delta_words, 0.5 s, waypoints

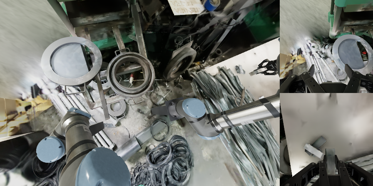R 1067 646 337, -2 100 -4, 38 -3 -92, 29. L -507 354 173, -10 90 43, 97 -1 26, 88. Camera 759, 12 97 20, 99 -12 0

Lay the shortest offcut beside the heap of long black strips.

R right 88 down 40 tipaway 5 tipright 9 close 28
